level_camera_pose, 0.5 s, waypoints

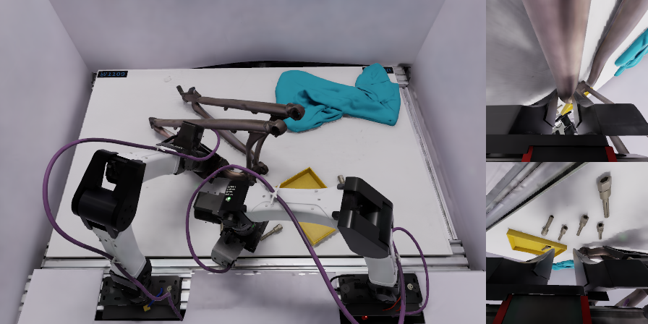R 13 871 343, 11 98 16, -88 2 47, 42. L -70 923 513, 43 83 35, 51 -55 66, 30. Camera 953, -2 86 51, 100 2 0
R503718336511598516412502547042 L483731378543583535551445566030

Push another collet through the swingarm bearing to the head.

R487722326503599517401501511042 L483731378543583535551445566000
